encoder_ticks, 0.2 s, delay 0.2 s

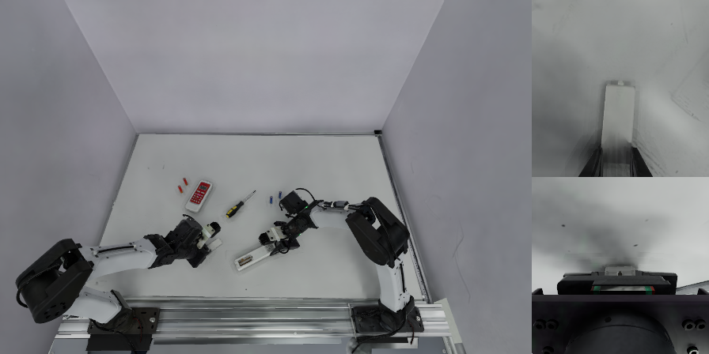R joints 41 120 68 -22 -46 -68, 226 -46 14, -33 66 -67, -90 -44 1, 36. L joints -44 86 33 -9 2 2, 221 181 17, 31 -34 -89, -73 -69 1, 23. Camera -116 -25 964, 56 -1 -83, -1 -100 0
2510,3419,2821,1797,1529,1270,36,1544,3030,2423,1947,2066,2066,23

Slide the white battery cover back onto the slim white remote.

2510,3419,2821,1797,1529,1270,0,1542,3008,2445,1926,2058,2061,16
